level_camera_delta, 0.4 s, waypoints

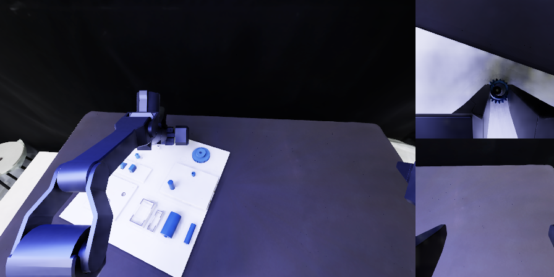R 360 270 147, 8 64 76, 99 0 -10, 86. L -160 503 411, 1 82 58, 100 0 -2, 12. Camera 543, -1 78 63, 100 2 0

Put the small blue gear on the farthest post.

R500500500500500500500 L499508500500500500488
